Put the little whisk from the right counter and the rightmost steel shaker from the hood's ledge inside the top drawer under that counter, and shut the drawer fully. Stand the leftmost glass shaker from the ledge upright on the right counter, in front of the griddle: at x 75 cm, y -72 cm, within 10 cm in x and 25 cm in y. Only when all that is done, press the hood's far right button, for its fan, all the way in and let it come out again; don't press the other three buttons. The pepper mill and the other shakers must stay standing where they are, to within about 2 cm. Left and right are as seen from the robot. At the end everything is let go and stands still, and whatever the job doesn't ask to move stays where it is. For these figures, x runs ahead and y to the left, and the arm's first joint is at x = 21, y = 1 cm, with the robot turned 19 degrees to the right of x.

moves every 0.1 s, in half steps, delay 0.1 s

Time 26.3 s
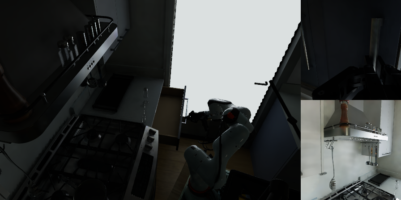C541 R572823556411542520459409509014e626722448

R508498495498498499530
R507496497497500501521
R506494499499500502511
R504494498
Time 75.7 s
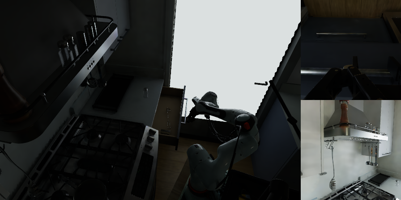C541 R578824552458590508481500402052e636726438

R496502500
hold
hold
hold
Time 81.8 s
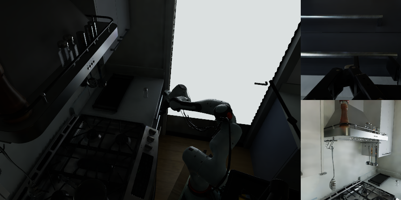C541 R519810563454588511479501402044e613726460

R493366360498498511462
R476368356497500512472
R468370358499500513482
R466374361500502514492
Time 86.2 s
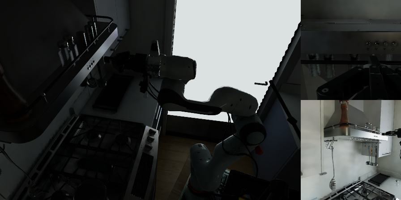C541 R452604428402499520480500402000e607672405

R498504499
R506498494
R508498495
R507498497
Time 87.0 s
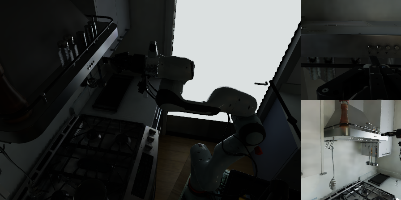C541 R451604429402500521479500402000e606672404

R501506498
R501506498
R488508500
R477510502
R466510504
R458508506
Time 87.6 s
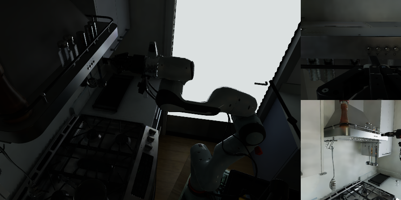C541 R451605428402500521479500402000e606671404

R454506509
R451504514
R461498513
R472492513
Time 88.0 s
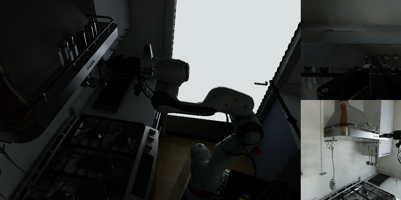C541 R446608428402501520480500402000e604670404

R482488510
R487484509
R489482510
R489484510
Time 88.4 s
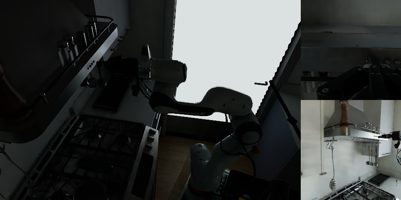C541 R445609429402501520480500402000e602670404

R490486508
R490490505
R487494501
R487498499
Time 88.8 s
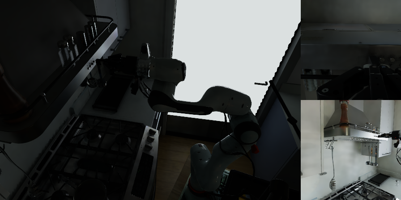C541 R444607430402500521479500402000e601669404

R487500499
R487500499
R486502500
R486502500
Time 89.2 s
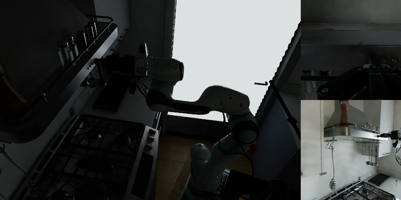C541 R442607430402500521479500402000e599668404

R483502501
R478502500
R475504503
R470504502
R470504502
R470504502
R470506502
R470506502
R470506502
R470506502
R470506502
R470506502
R487504499
R505504496
R522502492
R541502488
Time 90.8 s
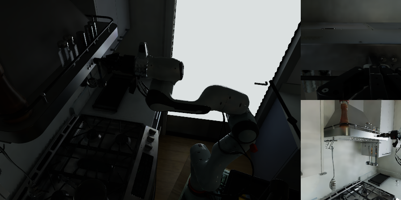C541 R442606430402500521479499402000e599668404

R563504483501500498540
R583512478501500498540
R606526473500500496540
R619538470502500494540
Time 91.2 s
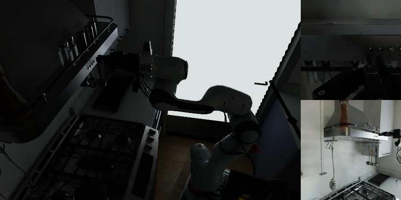C541 R447603429402498520480499402017e603670404

R620544473502502494540
R614548474502502494540
R584546480504504493540
R554544487504504493535
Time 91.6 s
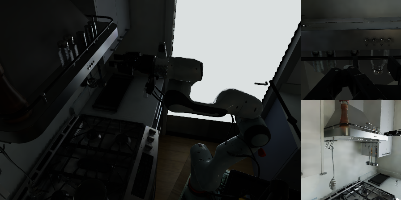C541 R461603426402497519481497402056e613676404

R530540491504504493526
R516536494504504493516
R513532494504504493506
R513530494504504493500
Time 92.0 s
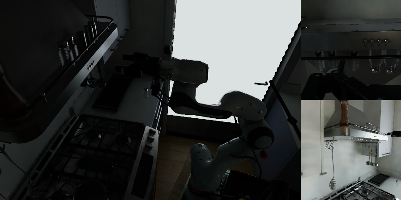C541 R464605425402498519481497402087e617678404

R515524495503504495500
R514516497
R510508499
R504504500
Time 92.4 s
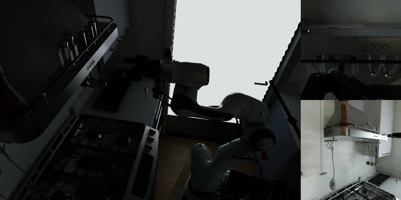C541 R466609425402500520480500402087e619680403

hold
R496498500
R494496501
R494496501
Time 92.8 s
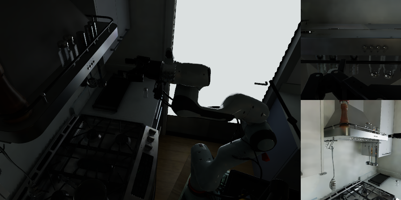C541 R467609425402500521479499402087e620680402

R494496501
R494496501
R494496501
R494496501
R497496501
R497494501
R499494502
R499494502
R499494502
R499496502
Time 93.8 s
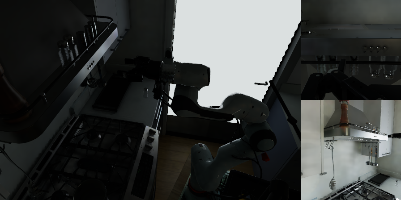C541 R466609425402500521479499402087e620680402

hold
hold
hold
hold
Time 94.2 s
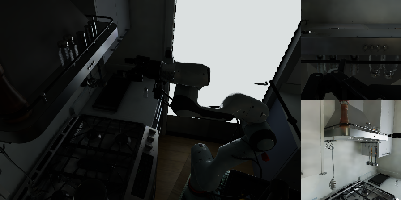C541 R466609425402500521479499402087e619680402

done
